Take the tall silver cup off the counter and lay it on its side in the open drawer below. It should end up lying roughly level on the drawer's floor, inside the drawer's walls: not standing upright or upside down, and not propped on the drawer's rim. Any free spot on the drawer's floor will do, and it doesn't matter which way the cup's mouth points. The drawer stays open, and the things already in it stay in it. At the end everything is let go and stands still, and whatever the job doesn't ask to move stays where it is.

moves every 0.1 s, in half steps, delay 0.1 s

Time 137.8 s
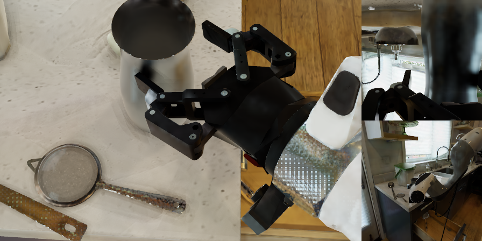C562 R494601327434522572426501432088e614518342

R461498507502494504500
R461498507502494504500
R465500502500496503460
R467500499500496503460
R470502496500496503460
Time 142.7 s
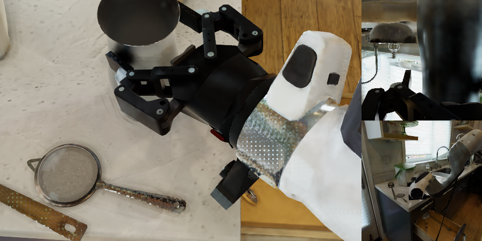C562 R487601333433521571427500432088e612520343

R488502496
R493504497
R495506496
R497506497
R497506497
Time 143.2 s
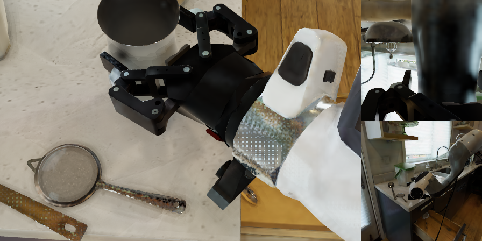C562 R485600332432521570428500431088e612520344

R498504499
hold
hold
hold
hold
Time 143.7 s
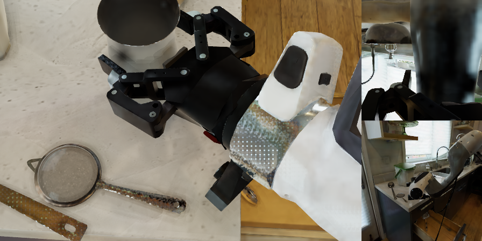C562 R485601332432521570428501430088e611521344

R501498498500500500460
R501498498500500500460
R501498498500500500460
R503498500499500502460
R503498500499500502460
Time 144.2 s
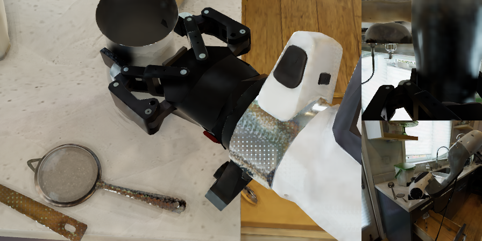C562 R485601332432521570428501430074e611521344

R503498500499500502460
R503498500499500502460
hold
hold
hold
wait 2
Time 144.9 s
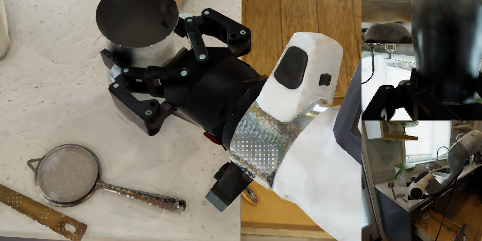C562 R485601332432521570428501430074e611520344

hold
hold
hold
hold
hold
hold
